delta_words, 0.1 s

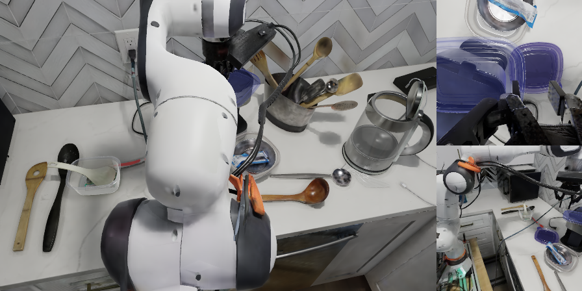R 4 555 624, 1 100 1, -59 1 -81, 37. Camera 865, 0 78 62, 100 0 0

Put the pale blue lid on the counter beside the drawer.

R right 4 down 2 away 1 tipnear 1 tipleft 1 open 1
